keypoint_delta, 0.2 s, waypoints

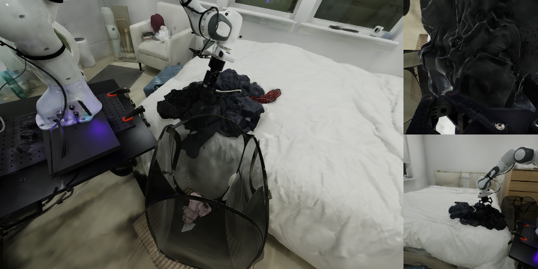R 66 443 719, -26 93 -27, 39 35 85, 88. Camera 638, 7 74 67, 100 -9 0

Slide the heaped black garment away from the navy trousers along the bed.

R503513500503500501499500492
